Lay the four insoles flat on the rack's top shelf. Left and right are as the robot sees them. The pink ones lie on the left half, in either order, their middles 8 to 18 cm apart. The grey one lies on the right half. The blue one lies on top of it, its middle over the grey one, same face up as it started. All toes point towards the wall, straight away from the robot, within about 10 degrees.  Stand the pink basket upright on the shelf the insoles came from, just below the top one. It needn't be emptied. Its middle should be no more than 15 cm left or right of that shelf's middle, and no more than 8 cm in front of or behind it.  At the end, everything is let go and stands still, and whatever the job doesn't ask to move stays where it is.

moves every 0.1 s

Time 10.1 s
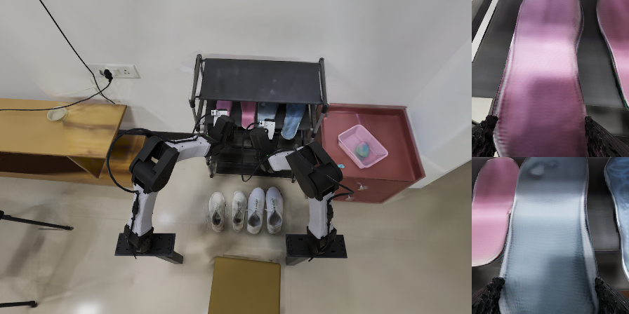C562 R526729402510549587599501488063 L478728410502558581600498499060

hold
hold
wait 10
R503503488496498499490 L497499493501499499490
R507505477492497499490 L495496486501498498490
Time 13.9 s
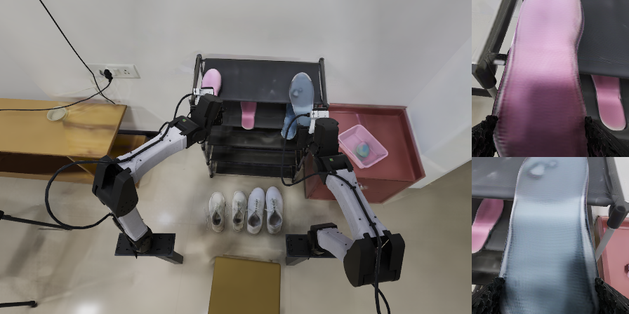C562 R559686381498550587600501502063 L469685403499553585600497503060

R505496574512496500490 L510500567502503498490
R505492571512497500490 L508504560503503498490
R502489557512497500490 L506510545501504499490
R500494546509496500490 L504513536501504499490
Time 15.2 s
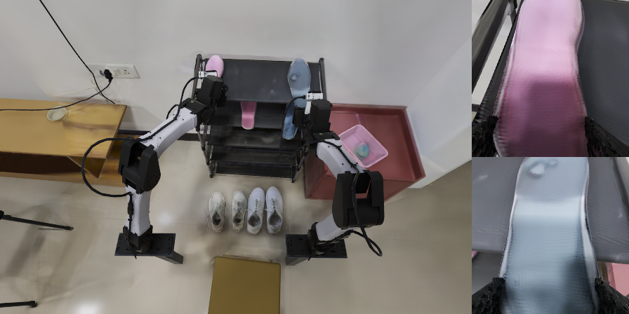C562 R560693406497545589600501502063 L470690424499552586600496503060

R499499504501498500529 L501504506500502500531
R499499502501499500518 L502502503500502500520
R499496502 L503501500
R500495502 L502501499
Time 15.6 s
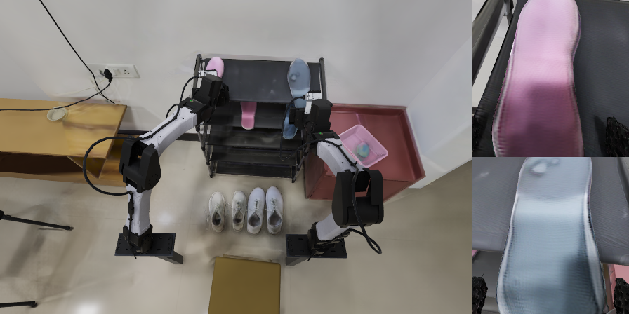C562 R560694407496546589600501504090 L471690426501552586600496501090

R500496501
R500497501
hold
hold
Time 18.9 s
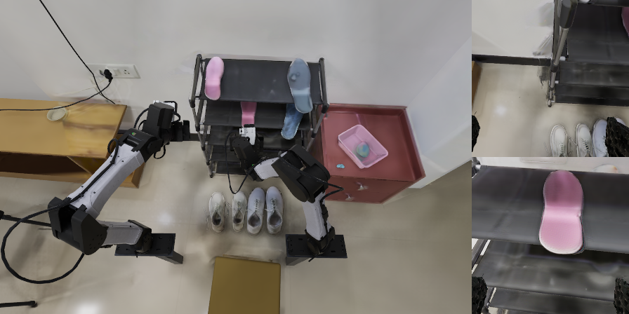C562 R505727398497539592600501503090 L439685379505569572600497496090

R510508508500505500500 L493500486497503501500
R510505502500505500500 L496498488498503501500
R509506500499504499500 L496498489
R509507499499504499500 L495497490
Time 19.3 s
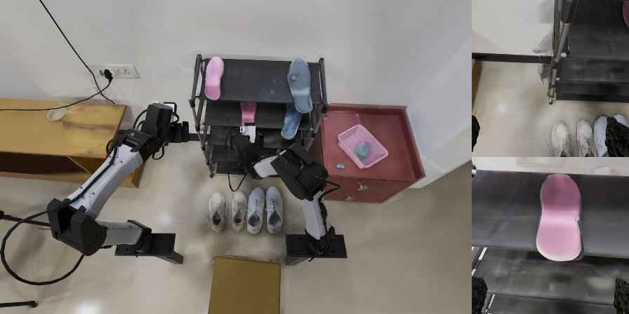C562 R505726399498538592600502502090 L439686379505570571600498495090

R508508499499503499500 L495497490
R508508499499503499500 L496497492
R506508499 L498498494
R505506498 L499501497
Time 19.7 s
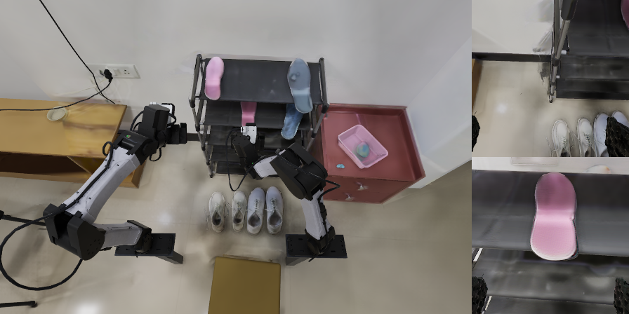C562 R507727399500538592600502499090 L438685376506570571600498493090

R503504498 L500502499
R502503498
R502503498
R502503498
R501503498
R501503498
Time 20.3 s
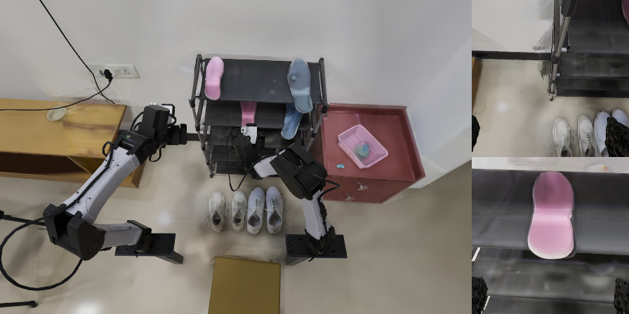C562 R507728399501538592600502498090 L438685376506571570600498493090

R501502498
R500502499
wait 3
R498506506496497499500
R496512512493495499500
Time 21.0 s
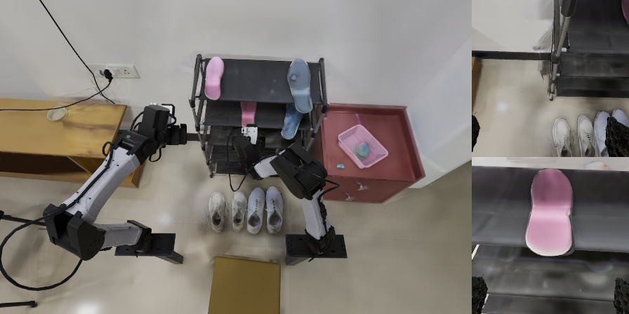C562 R508729399501540592600501498090 L438685376506571570600498493090

R496515525491495499500
R494514535491495500500
R494513538491496500496
R495514537490496500500
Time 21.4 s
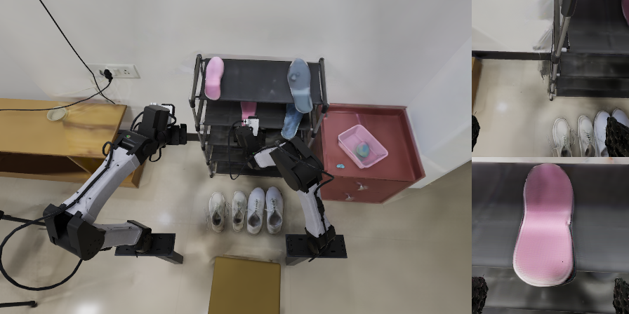C562 R509732411501544590600503497088 L438685376506571570600498493090

R496516534488496499500
R497516532487496499500
R495512526489496500500
R494509521490496500500
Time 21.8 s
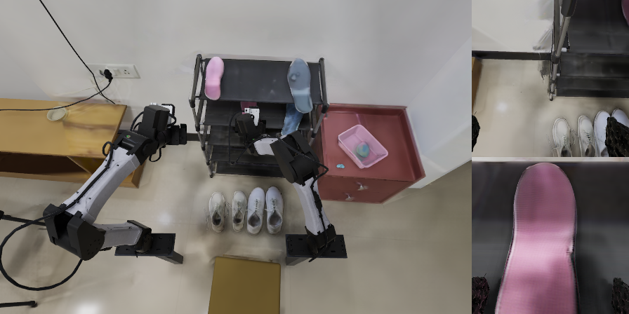C562 R510734422501550587600504496087 L438685376506571570600498493090

R492510514491496500500
R491512511492496501500
R493514507493497500500
R495516506493498500500
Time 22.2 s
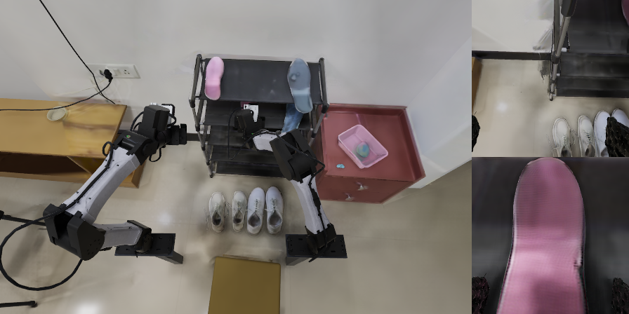C562 R509737426501554584600503497087 L438685376506571570600498493090

R495511504495498500500
R495505502496498501500
R495501501497498501500
R495501501497498501500
R495501501497498501500
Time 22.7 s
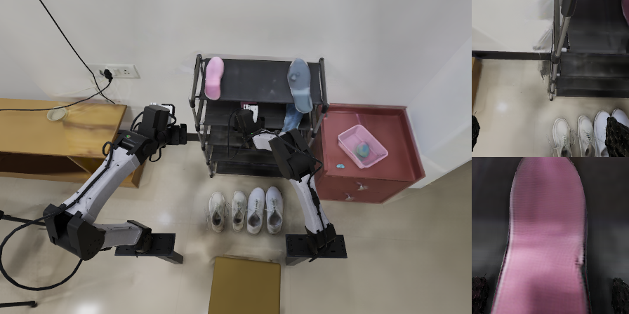C562 R509739427501556583600503497087 L438685376506571570600498493090

R495501501497498501500
R496502501498498501500
R498502500
R499503500
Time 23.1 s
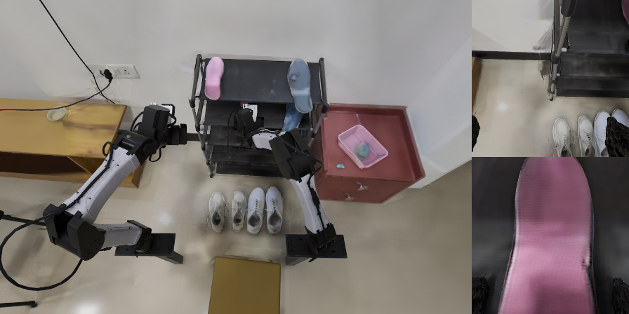C562 R508739427499557582600504499087 L438685376506571570600498493090

hold
hold
hold
hold
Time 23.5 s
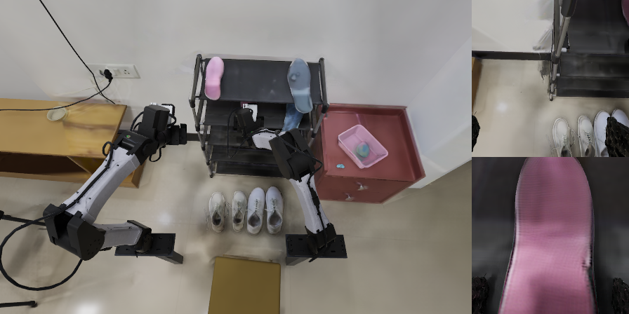C562 R508739427499557582600504499087 L438685376506571570600498493090

R500502499499500500460
R500503499499500500460
R500503499500500500477
R500502499500500500483
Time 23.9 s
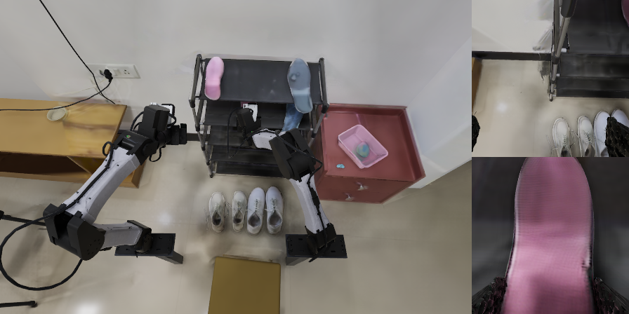C562 R508739427499557582600504498061 L438685376507571570600498493090

R500502499500500500483
R500502499500500500483
R500496498
R500489497499501500490
R499481491500501500490
R498472485501502501490
R498471472
R500469460500501500490
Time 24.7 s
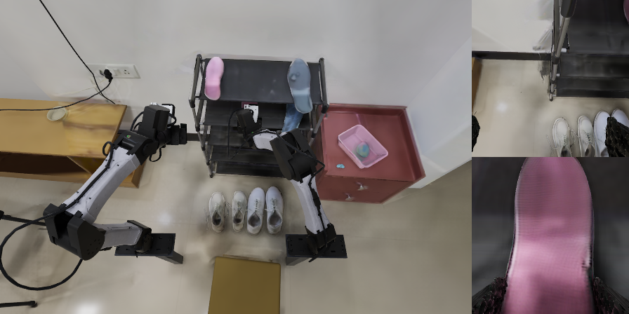C562 R509739424499559581600505497061 L438685376506571570600498493090

R496468460
R494468467502500499490
R496470481504501500490
R500470491505502500490
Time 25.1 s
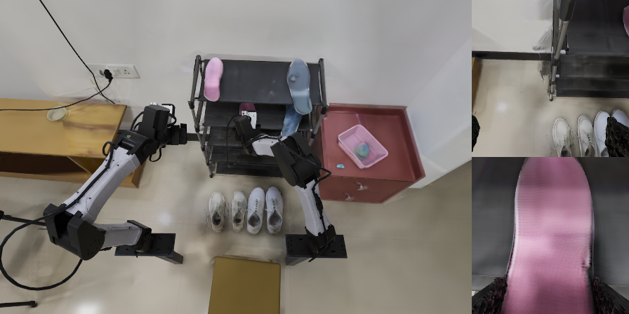C562 R507738414498562579600503500061 L438685376506571570600498493090

R503471497506502501490
R503471497506502501490
R503471497506502501490
R502471498506502501490
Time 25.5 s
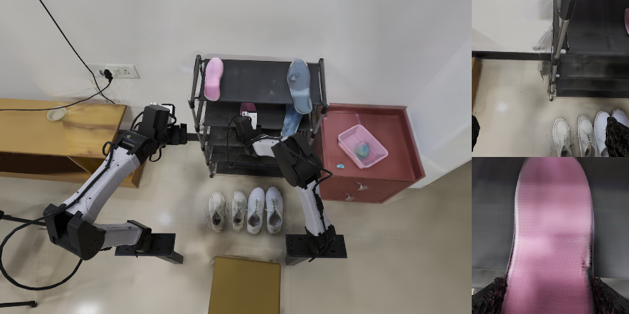C562 R508737413499562579600503499061 L438685376506571570600498493090

R500471501506502501490
R498475502505501501490
R497484501503500501490
R499494500
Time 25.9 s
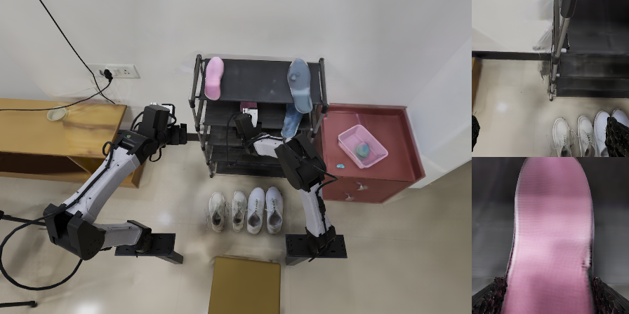C562 R508730414499558582600504498061 L438685376506571570600498493090

hold
R500502500
R500502500
R500502500
R500502500
R500502500
R500502500
R500502500
R500502500
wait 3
R503501490499504499490
R506500479498509499490
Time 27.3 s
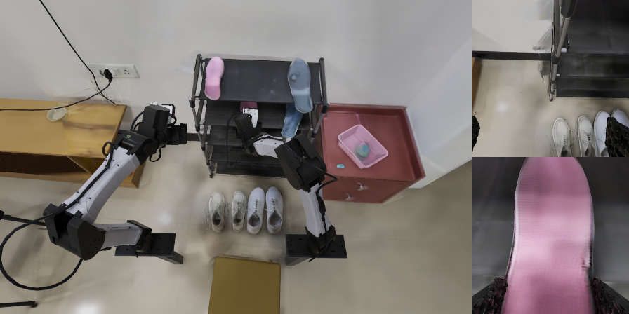C562 R508730413501558581600503497061 L438685376506571570600498493090

R503496457498511498490
R499490440497511498490
R495482429498510497490
R495478426499510497490
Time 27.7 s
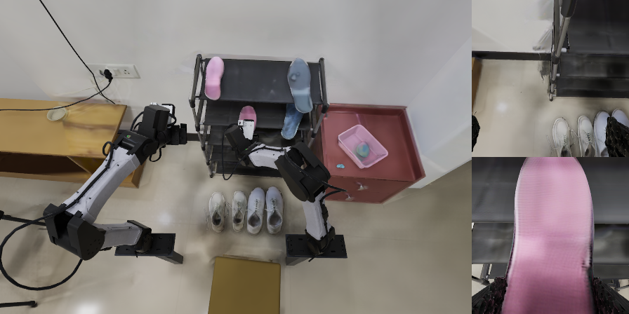C562 R504728394506561579600501492061 L438685376507571570600498493090

R499479425498509494490
R503482424497509492490
R503474432498507491490
R503465438499505490490
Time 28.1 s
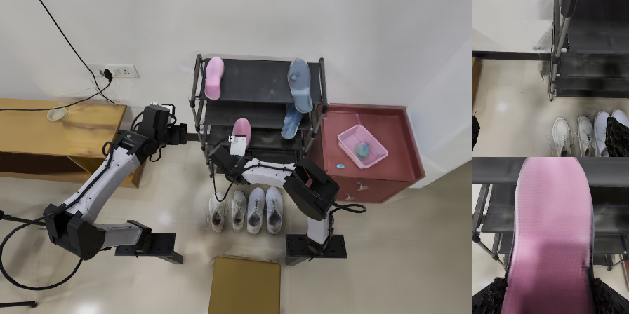C562 R497720370509563577600497491061 L438685376507571570600498493090

R501449455501503491490
R495433471504501494490
R487421494507499499490
R483418509508496502490
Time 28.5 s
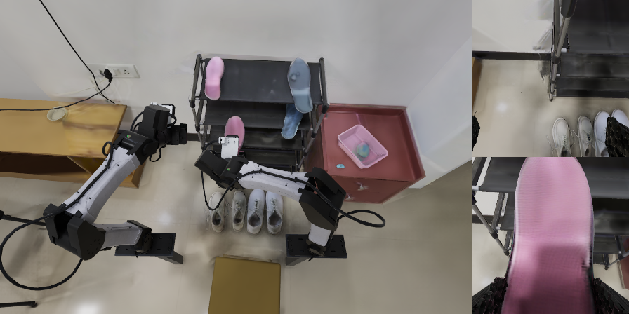C562 R490700362505560580600499494061 L438685376507571570600498493090

R491434534507496502490
R499450552506496500490
R511476567503497497490
R511492576501497497490
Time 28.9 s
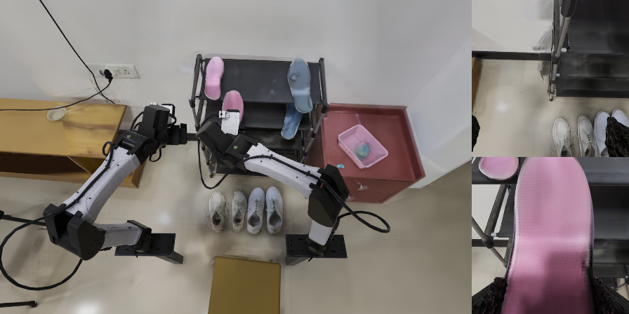C562 R491683375502555583600503495061 L438685376507571570600498493090

R504508577499495496490
R499518577498494495490
R497517577498494496490
R498511578499494498490
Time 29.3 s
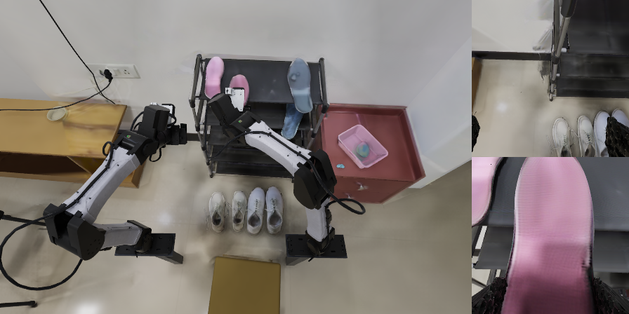C562 R496686402505557582600499494061 L438685376507571570600498493090

R498505578502496501490
R500505575504497502490
R498513560503498502490
R496522546502497501490
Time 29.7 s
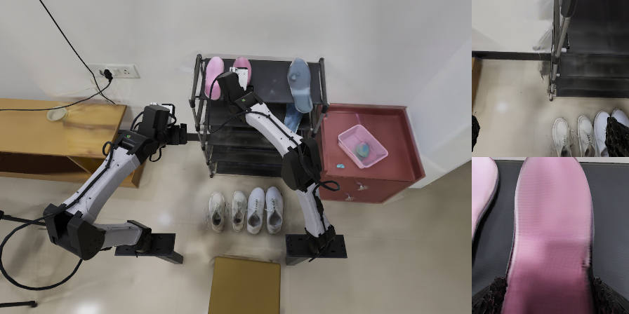C562 R498685422505554584600501493061 L438685376507571570600498493090

R494525532500497500490
R494524526
R494516520
R496511515
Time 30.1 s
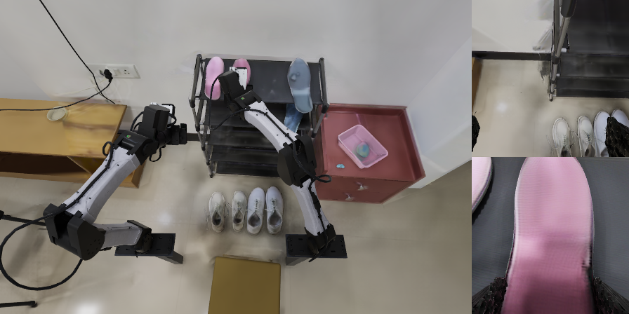C562 R498690427504556583600500495061 L438685376507571570600498493090

R496507513
R495506512
R495506512
R496507512
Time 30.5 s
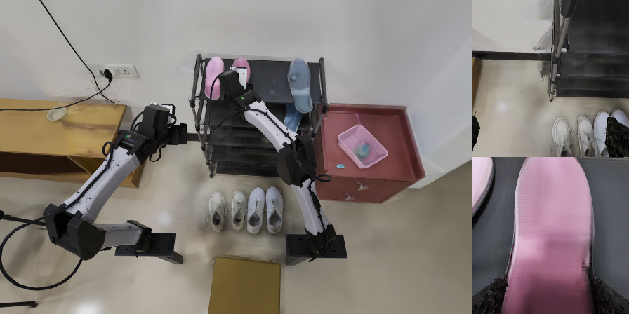C562 R498690428504555583600500495061 L438685376507571570600498493090

R497507510502500501531
R498507506501500500531
R499503503500500500521
hold
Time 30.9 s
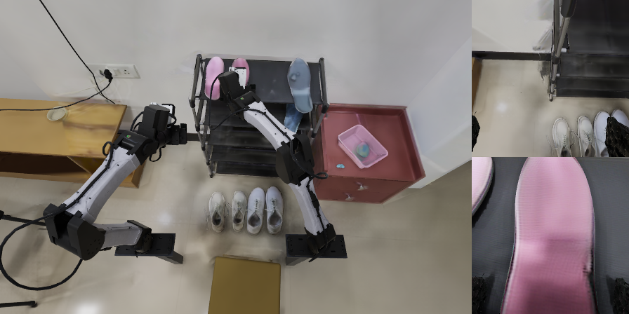C562 R497692431503554584600501496090 L438685376507571570600498493090

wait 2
R501503499
R501503499
R501503499
R501503499
R501503499
R501503499
R501503499
R500503499
R500503499
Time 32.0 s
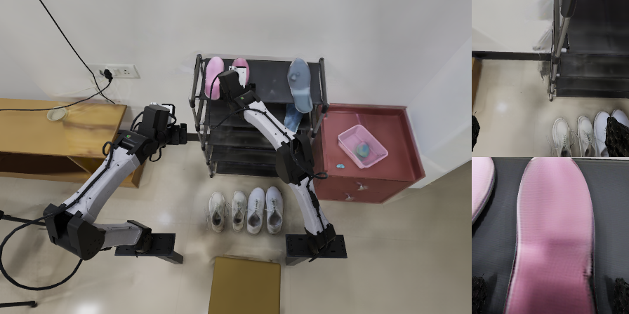C562 R497692431503554584600502496090 L438685376507571570600498493090

R500502499
R500501499
hold
hold
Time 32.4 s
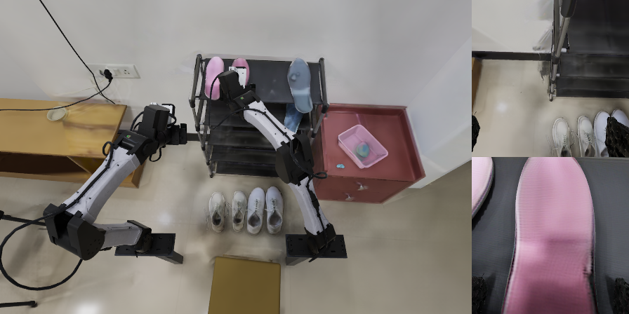C562 R497692431503554584600501496090 L438685376507571570600498493090

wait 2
R499488494503502502500
R498477490505504503500
R500472471506506503500
R505467455507508504500
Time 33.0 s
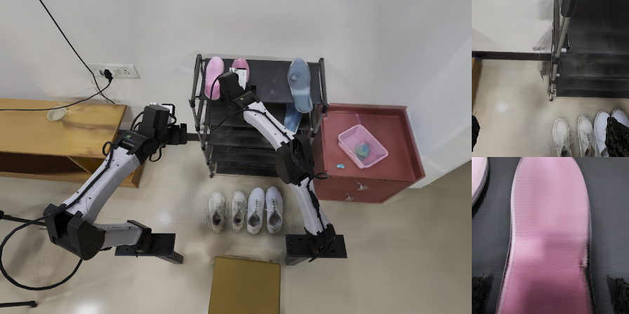C562 R498693428506555583600500493090 L438685376507571570600498493090

R505465433509508505500
R505462422511508506500
R508470424514508508500
R512477431516508510500
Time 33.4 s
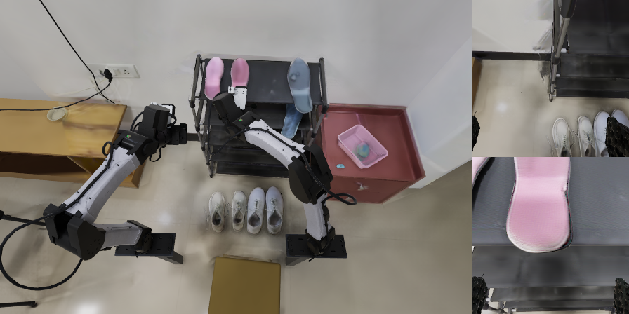C562 R498691406508554584600500491090 L438685376507571570600498493090

R533494451518512510500
R551507466518515509500
R561517478518517509500
R566520485519518508500
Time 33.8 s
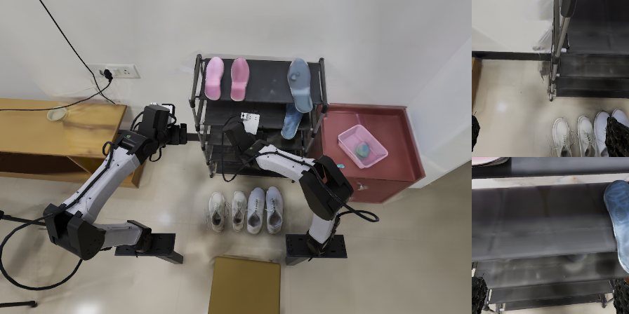C562 R512704390516548586598501482090 L438685376507571570600498493090

R565519489519517508500
R562519489520516508500
R559524491515513505500
R557531493510511501500
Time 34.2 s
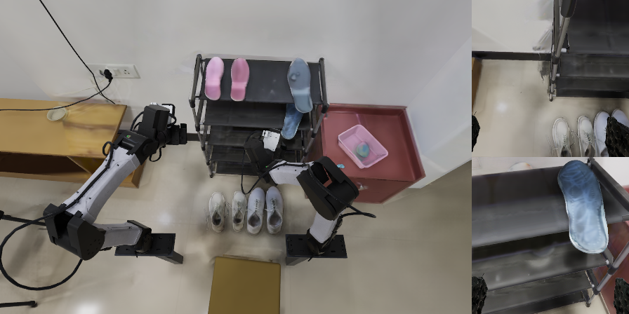C562 R533720385528542586595503468090 L438685376507571570600498493090

R547527502506510499500
R538528506502508497500
R521512505503505498500
R510500502504502500500
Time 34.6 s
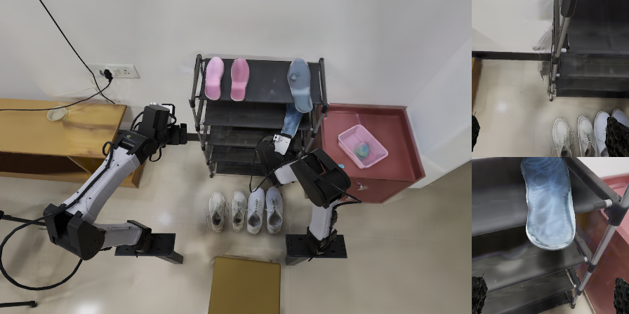C562 R544730387536542583592500460090 L438685376507571570600498493090

R503494499504500500500
R502495497504500500500
R503496496
R503497495
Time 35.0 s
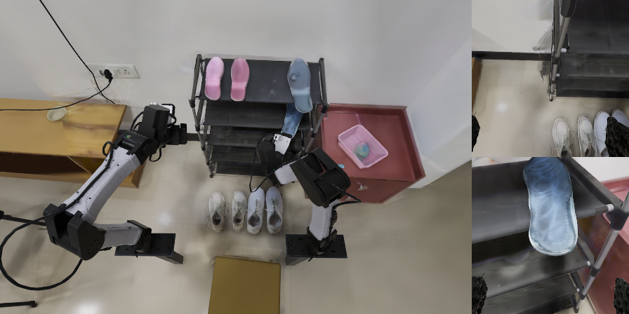C562 R544729387536540584592502460090 L438685376507571570600498493090

R503498495
R503498497
R502496499
R502496499
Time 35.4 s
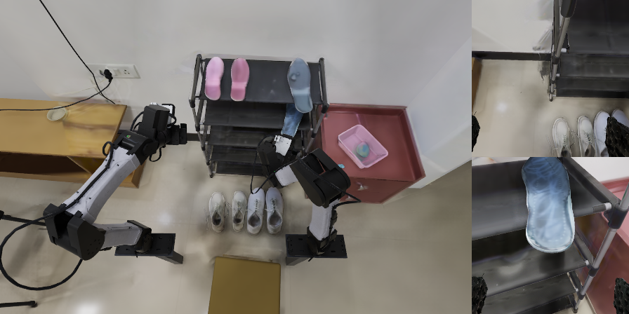C562 R544729387536539585592501461090 L438685376507571570600498493090

R501497499
R502497499
R501497500
R500497500
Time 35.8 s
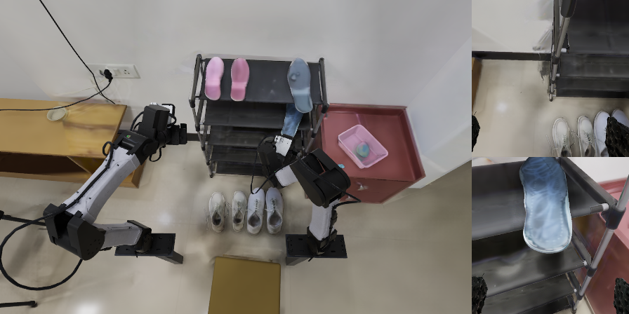C562 R545729386537539585592501460090 L438685376507571570600498493090

R500497500
R500497500
R500497500
R499498500
hold
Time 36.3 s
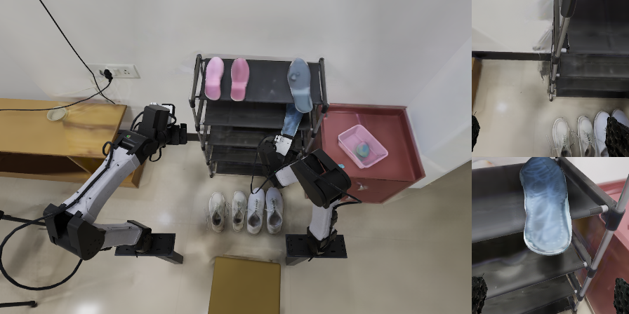C562 R545729387537539585592501460090 L438685376507571570600498493090

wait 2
R499503509498497501500
R497507518497493503500
R502510530496493504500
R505512540496494505500
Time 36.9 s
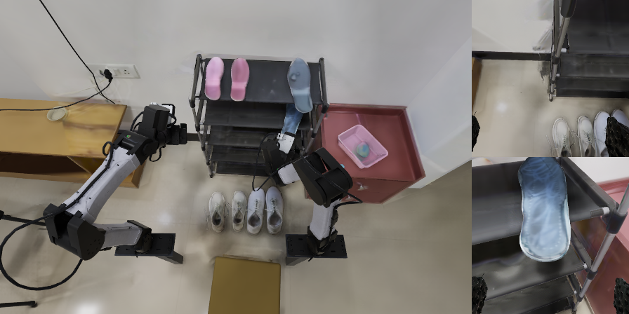C562 R547729389535540584592501461090 L438685376507571570600498493090

R507513546498496505500
R507517544498496504500
R505518537499496503500
R502516532500496502500
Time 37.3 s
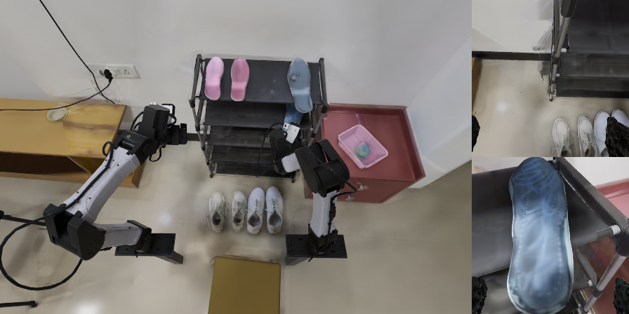C562 R553731402536542584591504459090 L438685376507571570600498493090

R498518525500496502500
R496520521500496502500
R496524516499497502500
R497526512498497501500
